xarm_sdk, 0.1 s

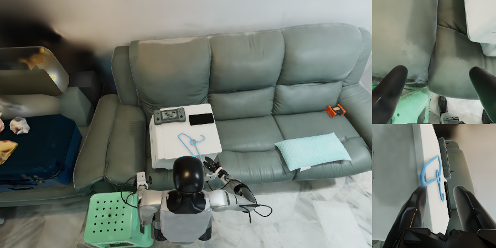R 264 -118 762, 73 68 -10, 29 -17 94, 35. L 210 274 613, 70 16 -69, 15 -99 -7, 78. Camera -156 -20 1904, 51 1 -86, -2 -100 -2
right.set_servo_cartesian([264.5, -117.6, 762.3, 96.1, -18.7, 131.2])
right.set_gripper_position(379)
left.set_servo_cartesian([209.8, 273.9, 613.1, -174.0, -45.8, 4.3])
left.set_gripper_position(850)

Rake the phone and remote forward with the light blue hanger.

right.set_servo_cartesian([260.8, -122.7, 749.2, 93.4, -12.9, 136.6])
right.set_gripper_position(395)
left.set_servo_cartesian([209.9, 274.0, 613.2, -173.9, -45.8, 4.3])
